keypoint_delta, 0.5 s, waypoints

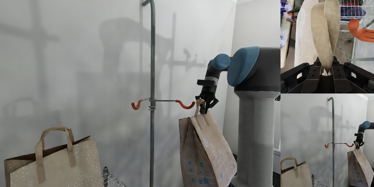R 359 252 895, -29 91 -31, -73 0 68, 10. Camera 596, 0 17 98, 100 -1 0

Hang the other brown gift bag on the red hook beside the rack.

R505499494494500507509500493
